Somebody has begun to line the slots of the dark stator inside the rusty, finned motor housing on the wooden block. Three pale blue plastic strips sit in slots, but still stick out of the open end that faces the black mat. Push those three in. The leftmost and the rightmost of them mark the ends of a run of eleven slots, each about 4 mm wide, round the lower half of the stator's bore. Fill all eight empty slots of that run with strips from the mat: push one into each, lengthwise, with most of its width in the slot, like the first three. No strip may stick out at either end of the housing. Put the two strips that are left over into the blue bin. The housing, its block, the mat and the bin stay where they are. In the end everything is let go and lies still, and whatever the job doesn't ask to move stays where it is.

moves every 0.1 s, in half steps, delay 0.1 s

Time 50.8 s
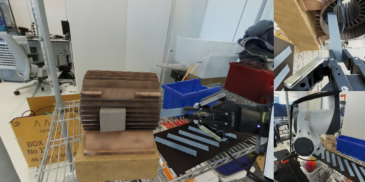C525 R541556333415524547487404525021e616428269

hold
hold
hold
hold
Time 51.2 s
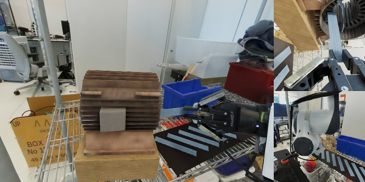C525 R541556334415524548487404525021e616428269

hold
R500502500
R497504499
R496504500
R495504498
R491502499
R487502499
R489502500
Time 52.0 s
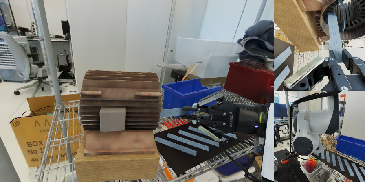C525 R540556333415524548487404526021e615428270

R491502499
R496502500
hold
hold
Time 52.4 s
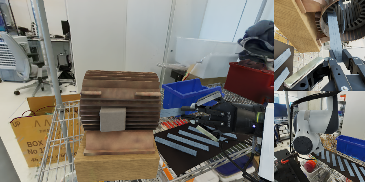C525 R539557333415524547487404525021e615428270

hold
hold
hold
hold
hold
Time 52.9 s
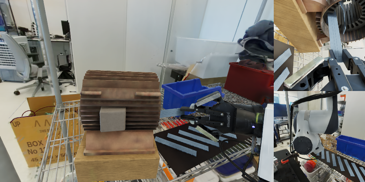C525 R538557333415524547486404525021e615428270

hold
R502498495
R501496491
R501496491
R501496493
R503496492
R505496491
R499498492
R493498490
R486498487499500503490
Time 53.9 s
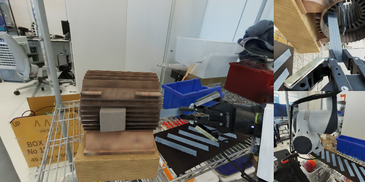C525 R538557333415524548487404525021e614428270

R480500484500500504490
R476502484
R472504486501500506490
R468504486499500507490
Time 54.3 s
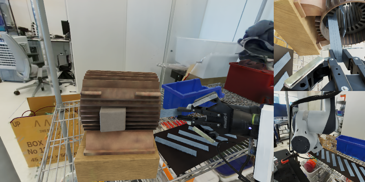C525 R536557332416524548488404525021e614429270

R462504488499500509490
R459504491501500508490
R457506492502500510490
R454506494502500510490
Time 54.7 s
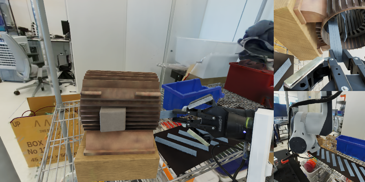C525 R532558331416522549490404526021e613430272

R455506496502500510490
R459506496501500508490
R464506498501500508490
R469504498501500506490
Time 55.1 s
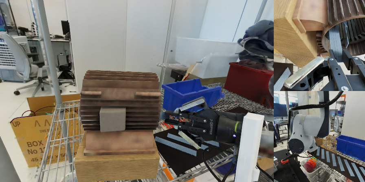C525 R527559330415520549493404526021e611433274

R471504499501500506490
R474504500501500506490
R474504500502500506490
R478504501502500506490
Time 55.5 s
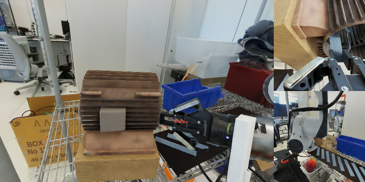C525 R523559330415518549495404527021e610434275

R483502501
R489500500
R492500501
R494500501
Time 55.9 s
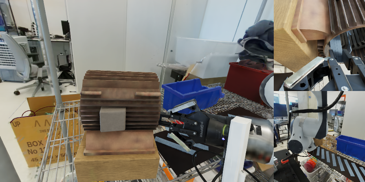C525 R521560330415517549496404527021e609436276

R494500501
R496500500
R498500501
hold
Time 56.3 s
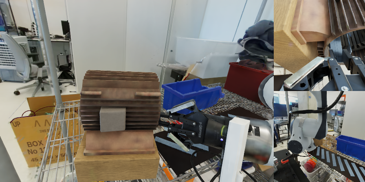C525 R520560330415516549497404526021e609436276

hold
hold
hold
hold
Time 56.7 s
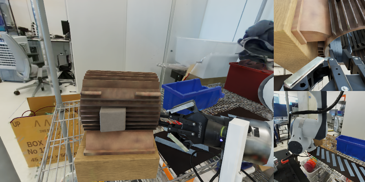C525 R520560330415516550497403526021e609437276

hold
R501498502500500500514
R500498500500500500514
R500498500500500500514
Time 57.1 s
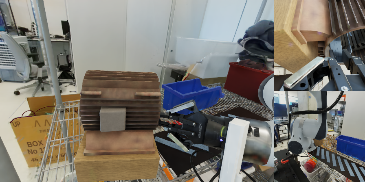C525 R520560330415516550497403526025e608437276

R500498500498500501507
hold
hold
hold
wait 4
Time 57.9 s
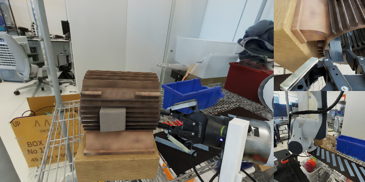C525 R520560330415516550497403526036e608437276

R507498501497498499500
R516500506497494499500
R525502513492490497500
R535504520489486496500
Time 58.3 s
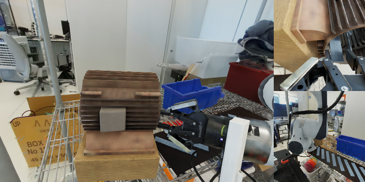C525 R521560330414516549498404527036e609436276

R538504527487484495500
R539502529486482493500
R531500522491486493500
R525498513495492493500
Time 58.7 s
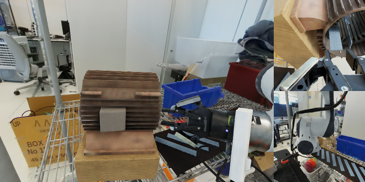C525 R525560334411519542495406532036e611436276

R514498503498494494479
R509498496498496496479
R493500494498496496483
R480502493498498496493
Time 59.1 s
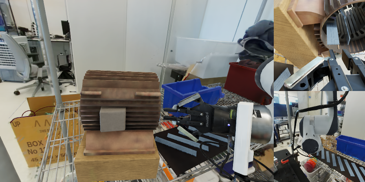C525 R527560335410520540494406533018e611435276

R466502493
R456502493
R450504495
R451506497
